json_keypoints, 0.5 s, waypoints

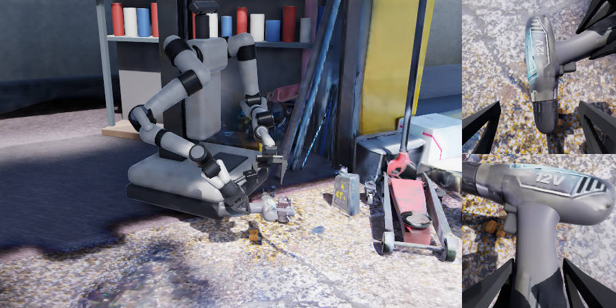R 392 -344 201, 42 43 -80, 69 -72 -3, 50. L 424 -210 256, 26 -58 -77, -91 -41 1, 83. Base. Camera 964 -1586 901, -42 84 -34, 89 45 0
{"right": {"points": [341.6, -395.9, 297.3, 367.5, -319.3, 202.0, 415.6, -369.5, 200.2]}, "left": {"points": [393.1, -140.5, 349.1, 377.3, -231.5, 256.7, 471.1, -188.7, 256.1]}, "base": [0.0, 0.0, 0.000]}

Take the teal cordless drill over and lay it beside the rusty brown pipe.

{"right": {"points": [341.4, -396.0, 297.1, 381.0, -333.6, 201.4, 401.9, -355.3, 200.6]}, "left": {"points": [406.6, -174.5, 274.4, 392.2, -270.0, 186.3, 483.4, -220.6, 179.1]}, "base": [-0.1, 0.0, 0.000]}
